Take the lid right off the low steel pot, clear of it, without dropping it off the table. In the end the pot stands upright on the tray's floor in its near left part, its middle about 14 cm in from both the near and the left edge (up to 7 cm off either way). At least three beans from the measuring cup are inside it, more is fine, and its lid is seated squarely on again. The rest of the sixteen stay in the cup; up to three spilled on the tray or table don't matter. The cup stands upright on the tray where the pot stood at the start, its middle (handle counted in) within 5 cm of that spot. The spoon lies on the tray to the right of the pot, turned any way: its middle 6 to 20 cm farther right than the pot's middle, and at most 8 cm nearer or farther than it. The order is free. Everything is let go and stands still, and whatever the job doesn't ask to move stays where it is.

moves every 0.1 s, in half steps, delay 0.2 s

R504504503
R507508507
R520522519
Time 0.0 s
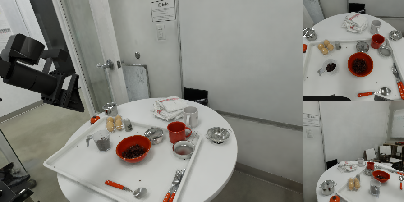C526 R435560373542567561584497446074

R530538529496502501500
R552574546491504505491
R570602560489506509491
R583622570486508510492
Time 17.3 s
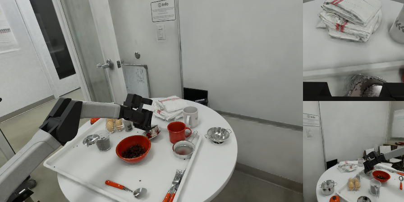C526 R482637440542568560583499444028

R499508492
R500504498
hold
hold
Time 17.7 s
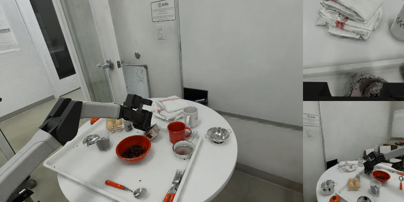C526 R481638440541570559583499444028

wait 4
R504484503502500498500
R507466507505500497500
R509448511507500495500
R512432516511500491500
R510432514509500493500
R507434509507500495500
R508414515511498493500
R508402517513498494500
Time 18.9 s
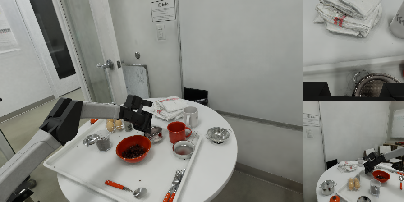C526 R481640438541571557582498443028

R501390506513498494506
R496374497513498494506
R495356491517498492511
R495346491520498489509
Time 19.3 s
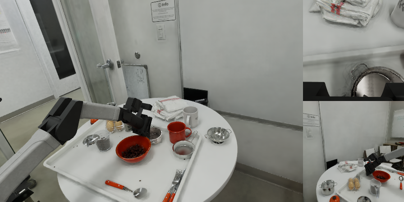C526 R478643434539576552582497443033

R502350500522498489507
R511360510522498489500
R517374523524498487500
R520382527524498487500
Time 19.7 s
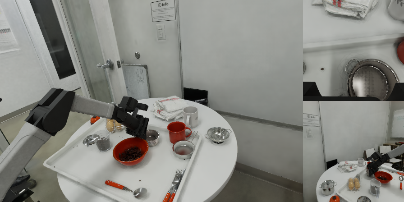C526 R474638427538578550582497443044

R522386529522498489500
R524386532522498489500
R524384532522496489500
R524384532522496489500
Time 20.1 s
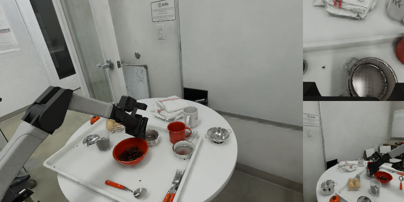C526 R473637426538577551582497443044

R522390531522498489500
R518404527519498491500
R511432522513498494500
R504466513508498497500
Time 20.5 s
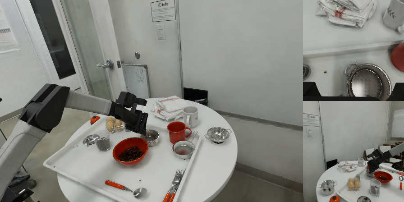C526 R475630427541574554582497442044

R501492506
R501502504
R502504502
hold
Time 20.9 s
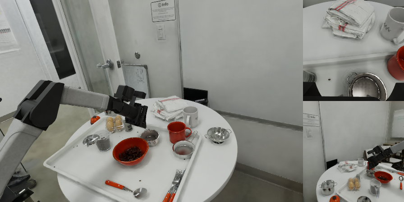C526 R476623430542570558582498443044

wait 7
R500506502498498500500
R500510502496496501500
R497522508492488503500
R493538509487480506500
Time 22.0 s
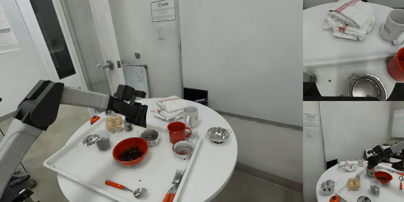C526 R477622430542569559582498443044

R488560510483474508500
R482574510481468509500
R481584505481470509500
R483584506485474508500
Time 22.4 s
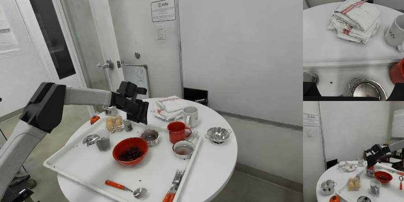C526 R477621433536572559587497451044

R484578498487482506500
R485576492489490507500
R486570488491494507500
R488566488491496507500
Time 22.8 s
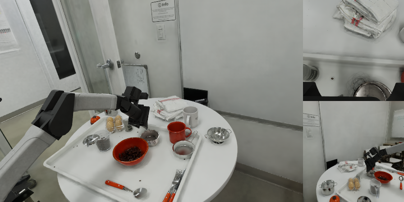C526 R476630435528576559592497461044

R490554488493498505500
R491544491494498503500
R491536491494498503500
R490536488493498505500
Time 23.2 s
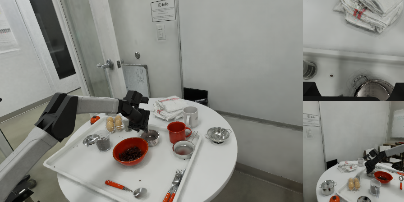C526 R476634434526577558593497462044

R491536489493500505500
R491536489493500505500
R491532489494500503500
R493522491
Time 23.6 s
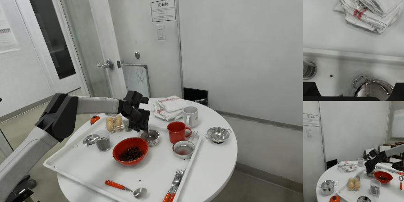C526 R476635434526578558593497462044

R495510495
R496506497
R496506497
R496506497
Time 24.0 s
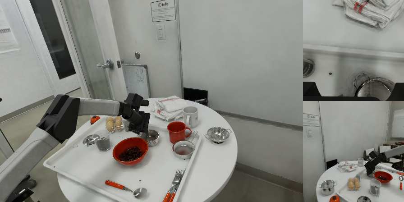C526 R475638434525579556593498463044

R496504497
R496506497
R496506497
R496504497
R496504497
R496504497
R496506497
R498504498
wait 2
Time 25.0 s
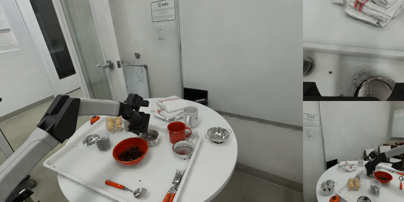C526 R475639433524579556593498463044

hold
R500498502502500500460
R500498502502500500460
R500498500500500500470
R500494502500500500492
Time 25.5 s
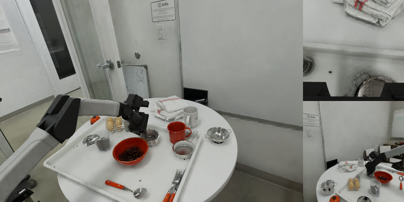C526 R475639433524579556593498463019

R500494502500500500495
R502494502502500500495
R502494502502500500495
R512454518511500493495
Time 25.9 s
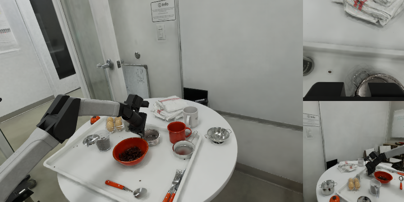C526 R475639433525579556593497462006

R521414535520500489495
R520412533520500489495
R516412527518500490495
R518382529520500487495
R520352531524500485495
R507312535529500482495
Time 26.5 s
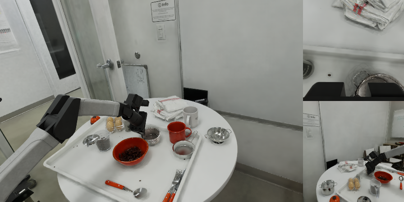C526 R476638434526577558593497462006

R495286536531500480495
R443314514522502487495
R389358499511504495495
R342408486499506504495
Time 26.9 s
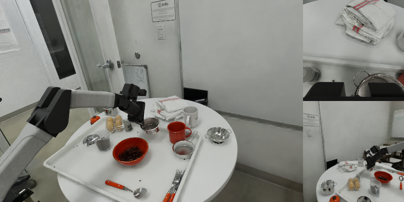C526 R476621436530571563592495462006

R327438484495506509495
R332450474495510509495
R346446464497514508495
R357440458499518506495
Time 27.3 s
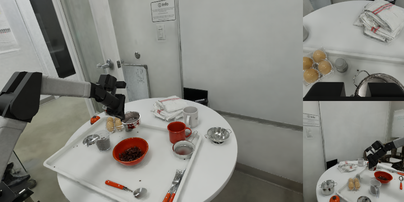C526 R451612433527575560593496464006

R359438458503518505495
R355448453506518501495
R354462447506518501495
R358480444506518499495
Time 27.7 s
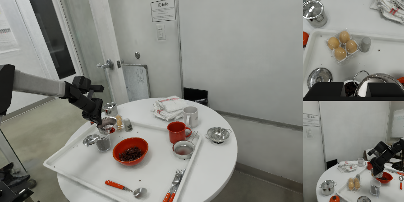C526 R424610425525581554592496462006

R364490445510520497495
R391520454512520498495
R414546464512520498495
R452574479510518499495
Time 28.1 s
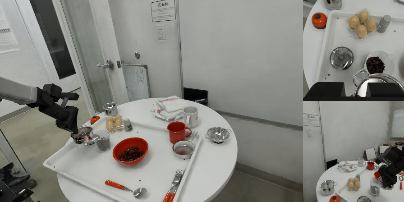C526 R398613414527582550592494460006

R480596487506516499495
R493608489502512498495
R497610479496508497495
R496578485496506499495
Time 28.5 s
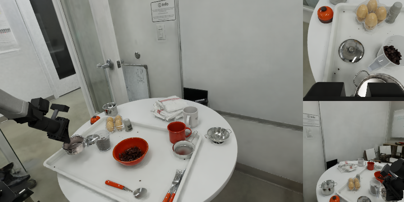C526 R389625412530578554589497455006

R495546495
R495516503
R495504505
R495500503
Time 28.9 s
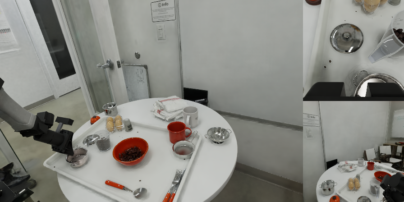C526 R389639409531580551589494454006

R496500501
R496500501
R496502501
R496502499
hold
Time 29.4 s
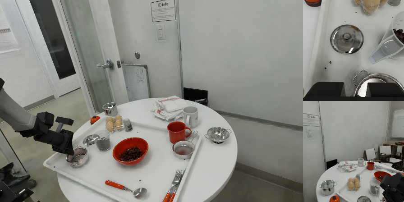C526 R389639410532580552588495453006

hold
hold
hold
hold
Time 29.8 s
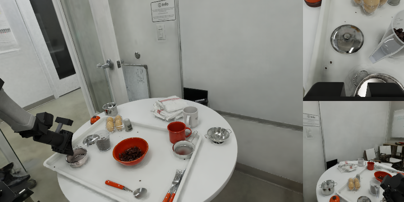C526 R389639410532579552588495453006

R500500500500500500525
R500500500500500500525
R500500500500500500520
hold
hold
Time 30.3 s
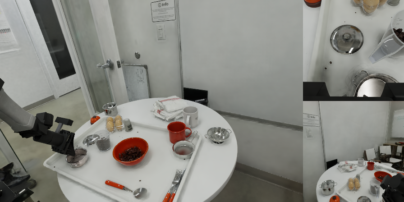C526 R389639410532579552588495452031

hold
R498476512506498501500
R497452522512498502500
R497448520512498502500
R498444516510498501500
R498418512508500501500
R499398508
R503366521512512498504
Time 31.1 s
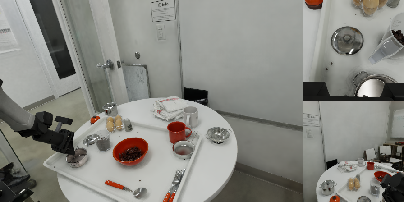C526 R389637409532579551588495452030

R507342535519524497500
R513360554527542494507
R517384567536556491505
R524416560534566489507
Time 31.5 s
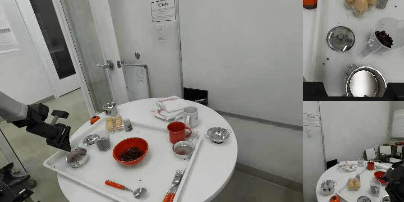C526 R390625406538581544584489448035

R529438551530572486500
R531456549530574486507
R532466545530576486505
R533472549532574486510
